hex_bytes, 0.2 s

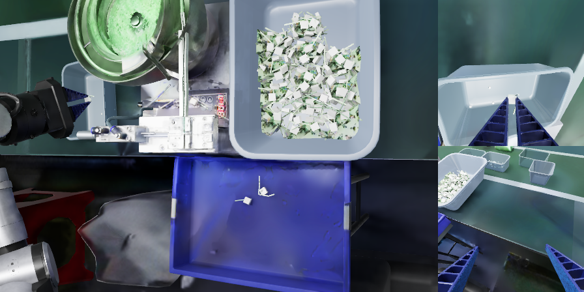R 208 656 -72, -31 60 74, 92 2 38, 103. L -693 802 124, -1 96 28, -17 -28 95, 12. Camera 856, -41 91 2, 91 41 0

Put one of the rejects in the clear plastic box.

8008008008008008000007D98408FD833813620FFF
